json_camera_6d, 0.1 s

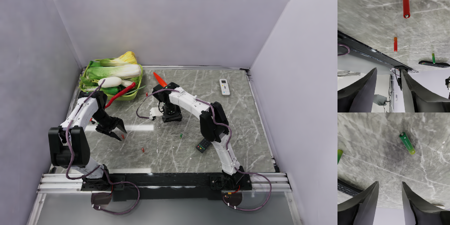R 48 27 1024, 7 51 86, -24 -82 51, 39. L -233 108 903, 30 64 71, 47 -75 47, 40. Camera 953, 2 -52 -85
{"right": {"position": [0.048, 0.027, 1.024], "rotation": [-0.969, 0.236, -0.068, -0.236, -0.825, 0.514], "gripper": 0.039}, "left": {"position": [-0.233, 0.108, 0.903], "rotation": [-0.830, -0.188, 0.526, 0.469, -0.746, 0.473], "gripper": 0.040}}

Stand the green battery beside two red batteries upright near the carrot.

{"right": {"position": [0.026, 0.018, 1.029], "rotation": [-0.867, 0.465, -0.180, -0.495, -0.755, 0.430], "gripper": 0.040}, "left": {"position": [-0.233, 0.108, 0.903], "rotation": [-0.830, -0.188, 0.526, 0.469, -0.746, 0.473], "gripper": 0.040}}
